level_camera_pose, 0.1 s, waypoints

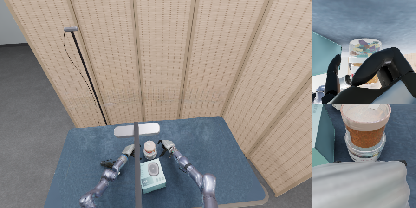R 4 1166 646, -78 62 -8, -10 0 99, 99, tips -17 70 141, -22 153 145, -31 82 98, -43 82 79, -60 84 69. L -152 1169 624, 83 54 13, -16 1 99, 97, tips 1 65 145, 7 147 154, 20 80 97, 33 81 78, 48 86 68. Camera 1221, -2 71 71, 100 2 0
R501791411422562492490500599099t500500500i500500500m500500500r500500500l500500500 L462792406583554513484501599097t500500500i500500500m500500500r500500500l500500500

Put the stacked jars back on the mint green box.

R492794410422562492489500599103t500501499i500499500 L469796409581559508491500600103i500499500
